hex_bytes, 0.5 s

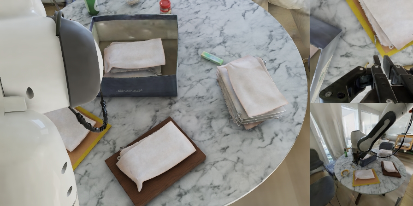R -388 764 609, 2 100 9, -93 5 -35, 14. Camera 869, -7 83 55, 100 9 0

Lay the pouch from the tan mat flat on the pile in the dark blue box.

8007FE8087FF7F97FDD60
